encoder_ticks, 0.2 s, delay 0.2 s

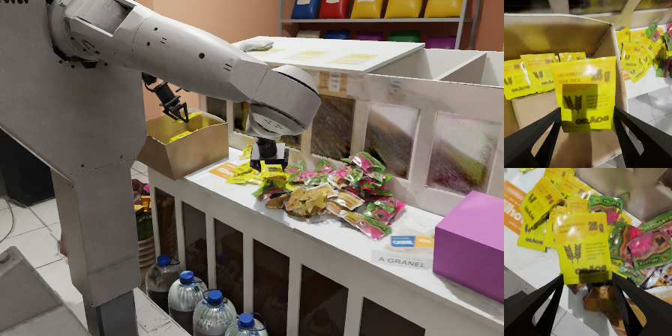R joints -44 -70 76 117 -75 -38 -20, 503 -227 91, 48 26 -84, 58 -81 8, 74. L joints 67 76 -90 -130 116 29 -42, 459 217 189, 44 -25 -86, -25 -96 15, 76. Camera -385 -1064 534, 65 68 -34, 72 -69 0
1544,1253,2912,3382,1191,1619,1820,74,2811,2911,1019,571,3365,2374,1565,76

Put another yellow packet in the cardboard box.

1544,1253,2912,3382,1191,1619,1820,68,2776,2889,987,614,3396,2376,1558,65
